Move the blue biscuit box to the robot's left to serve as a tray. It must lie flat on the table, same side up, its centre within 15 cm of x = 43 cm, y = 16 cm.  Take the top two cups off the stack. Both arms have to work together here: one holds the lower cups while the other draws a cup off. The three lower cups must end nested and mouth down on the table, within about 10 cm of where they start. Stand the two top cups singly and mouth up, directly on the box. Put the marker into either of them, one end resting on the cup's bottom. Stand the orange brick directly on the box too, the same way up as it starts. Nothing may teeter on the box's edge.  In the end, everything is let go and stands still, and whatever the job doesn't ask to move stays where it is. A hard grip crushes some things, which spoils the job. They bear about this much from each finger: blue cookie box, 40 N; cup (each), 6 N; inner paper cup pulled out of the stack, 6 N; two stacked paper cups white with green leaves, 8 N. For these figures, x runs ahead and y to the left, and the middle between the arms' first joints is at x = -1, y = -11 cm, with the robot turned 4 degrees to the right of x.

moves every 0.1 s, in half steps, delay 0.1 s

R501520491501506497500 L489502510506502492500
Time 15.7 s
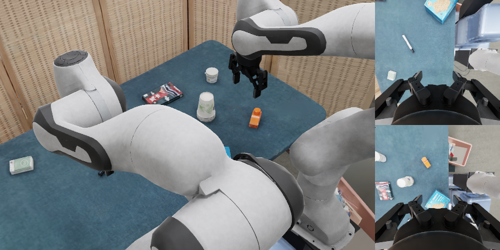C545 R546702488503600497559496419085e613614394 L443700414502600501561499421085e513615320

R502542480503514495500 L475504521512504484500
R502564472506520492500 L465506528514506479500
R502566472508522491500 L469508527512506479500
R502564472506520492500 L477504526513506481500
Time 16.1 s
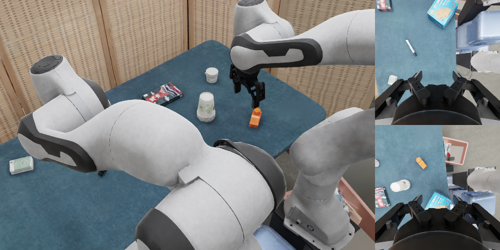C545 R546711484507600498549495413085e612614393 L438702418513599508559499419085e507612324

R502564472504520492500 L474502523513506481500
R502566472503522491500 L472504524513506481500
R502568472505522490500 L474504525511504482500
R498544482504514494500 L483502518507502489500
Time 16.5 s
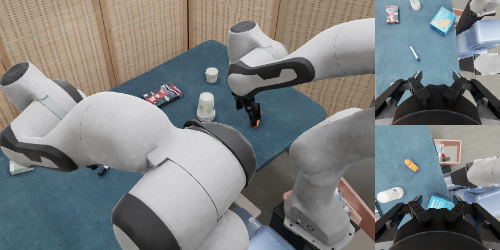C545 R547724477514599500535495406085e609614393 L433702422526595516556499417085e499609329

R500544481504514494500 L484500516509504489500
R501552479504520494500 L481502519512506484500
R501572470505522490500 L471506522512506479500
R498550482503514495500 L478504517506504487500
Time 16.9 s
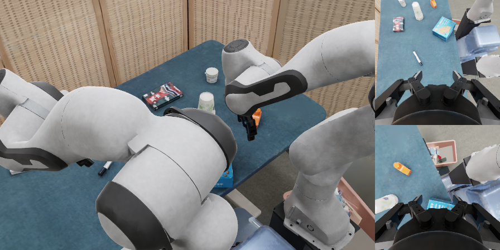C545 R548735472519598501522497403085e605612395 L429703425535591522553500415085e493608335

R497540484503512495500 L488498516506502492500
R499538484503516495500 L490498514508502491500
R501550477504514492500 L485502511507504489500
R499542484503512495500 L485506511503504491500
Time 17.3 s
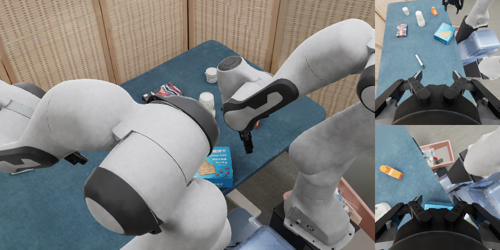C545 R548744468523597501512498401085e599610400 L426703428542587525552500414085e488607340

R499526492503508497500 L491500511504502492500
R500522494501506497500 L496498506
R500520494501506497500
R501518496501506497500
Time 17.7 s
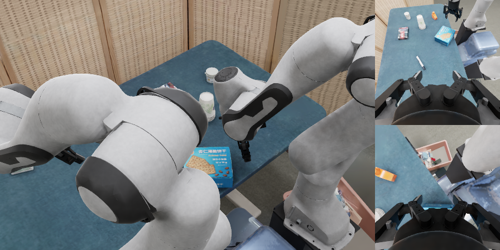C545 R548749465526597500506499400085e594609404 L424704429546585527551500414085e485607344

R499514496
R499514496502504499500
R501516496501506497500
R501516496
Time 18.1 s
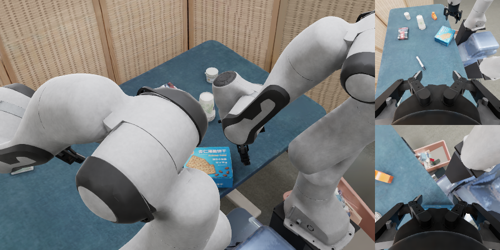C545 R548752464527596500502500400085e592608407 L425704430546585527551500414085e485607344

R499508498
hold
hold
hold
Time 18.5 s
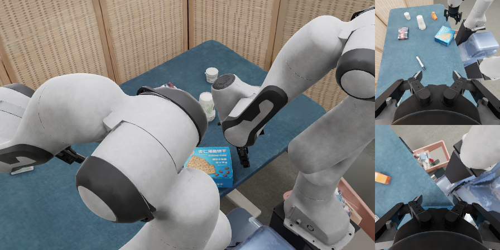C545 R548754464527596500501500400085e589608410 L425704430546585527551500414085e484607344

R499520503
R496538501
R494564500501498502500
R492570502
R482550504500498506500
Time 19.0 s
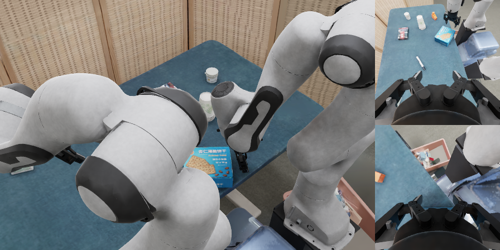C545 R547762463527596501502500400085e583607418 L425704430546585527551500414085e484607344

R473530502499498511500
R466506505500498515500
R468502500500498515500
R464502505496486520500
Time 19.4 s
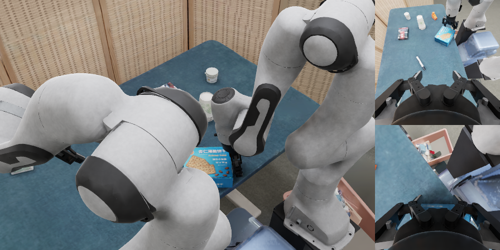C545 R542767464519598501503501400085e578608430 L425704430546585527551500414085e484607344

R460502513495474523500
R459504515495472523500
R458504512496476520500
R442502502498480513500
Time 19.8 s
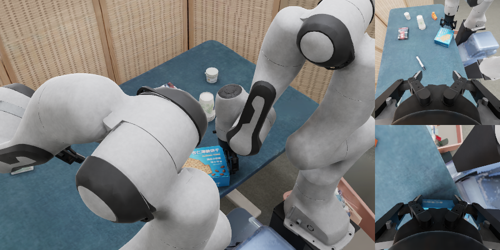C545 R534767467504600501520500402085e577609433 L425704430546585527551500414085e484607344

R432502497497482505500
R424502491498484501500
R424502491500486500500
R456502493500492500500
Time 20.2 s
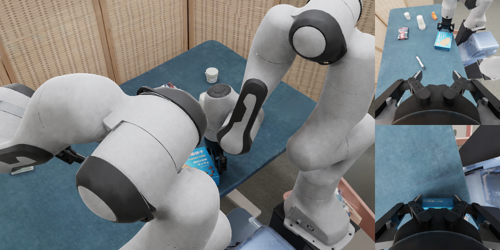C545 R520768466500600500533500406085e574611438 L425704430546585527551500414085e484607344

R457502491499492498500
R446502490499488498500
R451502491500490500500
R452502488500492500500
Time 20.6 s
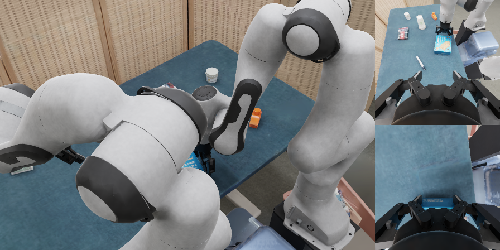C545 R510767464500600501540501408085e570612442 L425704430546585527551500414085e484607344

R452504488500488500500
R454502487498490501500
R451504486497492499500
R451502486499488498500
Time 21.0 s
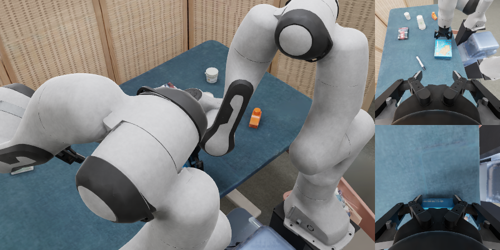C545 R501768461500600500547500411085e566614445 L425704430546585527551500414085e484607344

R455502485499492498500
R450502480499492498500
R450502482500488500500
R457504482500490500500
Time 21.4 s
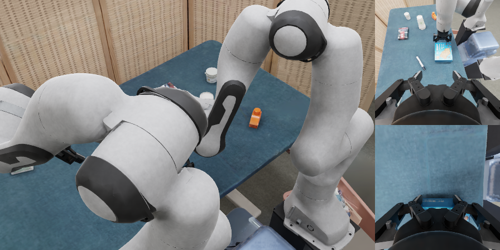C545 R492767458500600500553500415085e562616446 L425704430546585527551500414085e484607344

R453504479500492500500
R452502482500488500500
R457502482500490500500
R455504477499490498500
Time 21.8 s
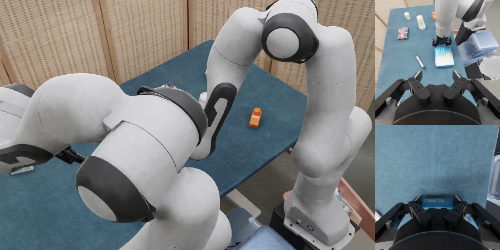C545 R482767454499600500560500420085e558619448 L425704430546585527551500414085e484607344

R457504478500488500500
R457504478500492500500
R464504478499494498500
R472502486501492497500
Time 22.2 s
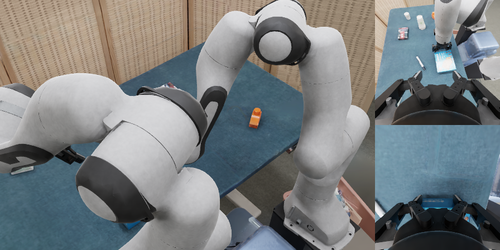C545 R473768449500600500565500424085e553622448 L425704430546585527551500414085e484607344

R467502481500492500500
R471502482500494500500
R484504490
R487504494499496498500
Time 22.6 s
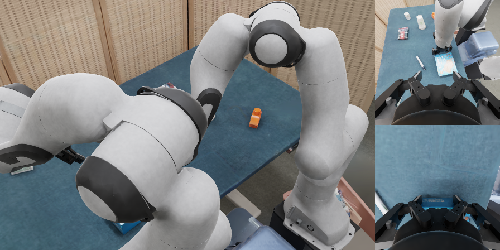C545 R468768446500600500569500427085e550624448 L425704430546585527551500414085e484607344

R487504492
R484502490500496500500
R486502490
R489502491500496500500
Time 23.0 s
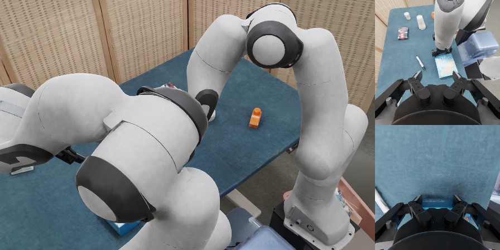C545 R466768445500600500570500429085e549625448 L425704430546585527551500414085e484607344

R487504492
R490504495
R495504497
hold
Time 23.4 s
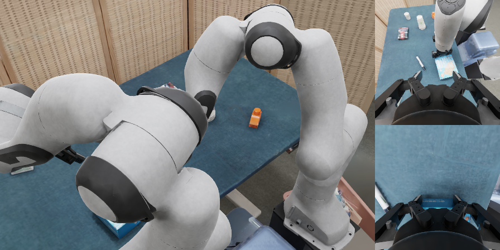C545 R464768443500600500571500430085e548625448 L425704430546585527551500414085e484607344

hold
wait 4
R509486510
R519472519
R533452531494504496500
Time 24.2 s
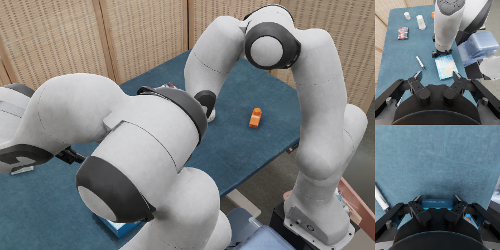C545 R464767444500600500571500430085e549625448 L425704430546585527551500414085e484607344

R539444536491510492500
R526462523492508494500
R524464522488514489500
R530460520480522483500
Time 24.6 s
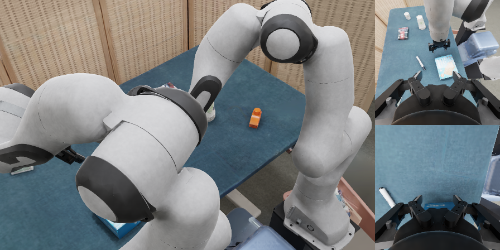C545 R470758451504600496566494425085e557620447 L425704430546585527551500414085e484607344

R519460525486514488500
R517458528487514492500
R528462516481522487500
R524464522484516490500
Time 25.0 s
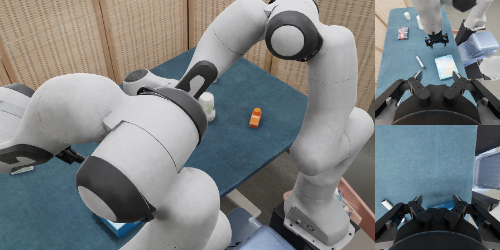C545 R474751456511598484554480418085e560618448 L425704430546585527551500414085e484607344

R521458533486514490500
R527462519482522485500
R521468519486516488500
R517464532486516490500
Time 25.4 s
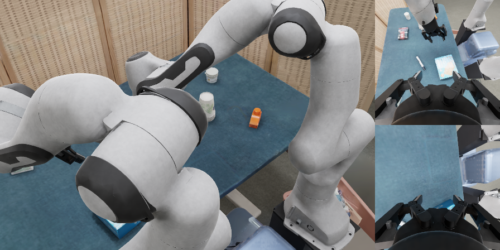C545 R479743462517594472540467414085e563617449 L425704430546585527551500414085e484607344

R524470517483520487500
R529460533476526485500
R529460545476528485500
R528466535476526483500
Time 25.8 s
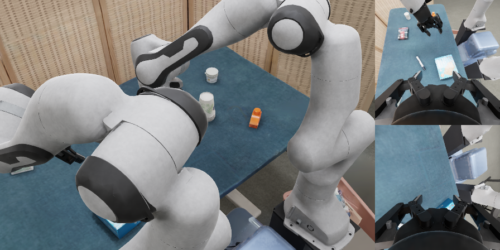C545 R484736469520588457521453414085e565618453 L425704430546585527551500414085e484607344

R524468530477524482500
R526466536478526484500
R528468541478528484500
R527474538476528485500
